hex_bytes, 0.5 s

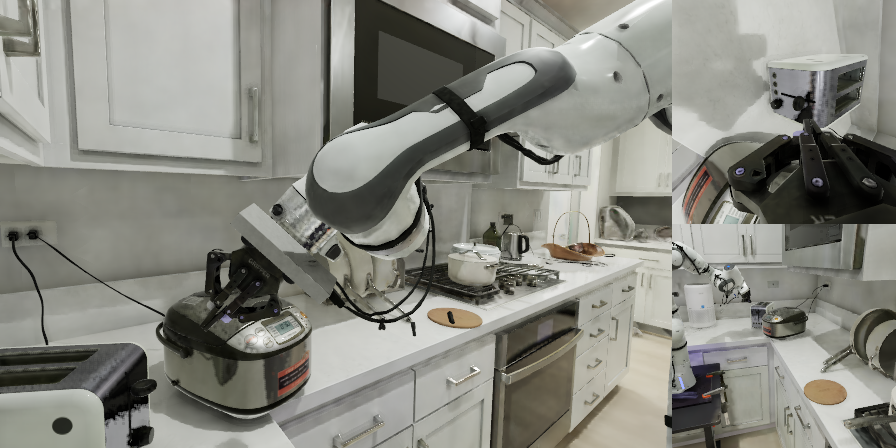R -174 174 444, -67 74 -2, -74 -67 -5, 0. Camera 431, 0 8 100, 100 -1 0

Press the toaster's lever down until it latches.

82B85684C7D67F8827FFE
